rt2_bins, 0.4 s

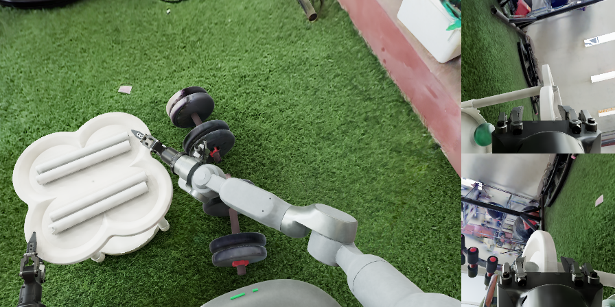R 717 207 310, 78 60 -17, 3 -31 -95, 58. L 460 524 307, 99 -4 -14, 13 -23 96, 57. Camera 131 61 1245, 43 -11 -90, -25 -97 0

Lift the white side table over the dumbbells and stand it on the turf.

0 127 128 128 128 128 128 102 127 128 128 128 128 128 101
